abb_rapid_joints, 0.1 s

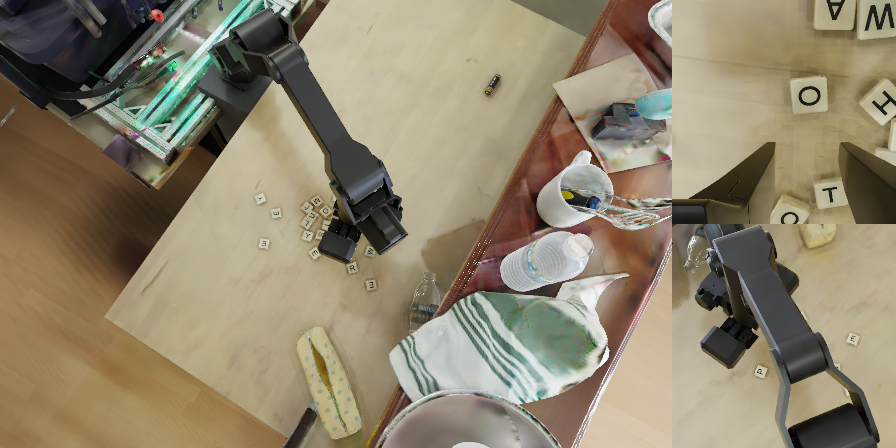R joints -24 126 102 -67 0 -32, 384 -176 41, 0 0 -100, 13 -99 0, 28. Camera 470 -387 905, -12 21 -97, 86 51 1
MoveAbsJ [-24.5,125.7,102.4,-66.7,0.1,-32.1], vmax, fine, tool0;
g_MoveTo 28.1;

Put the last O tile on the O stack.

MoveAbsJ [-23.2,130.2,109.1,-69.2,0.5,-39.3], vmax, fine, tool0;
g_MoveTo 29.0;
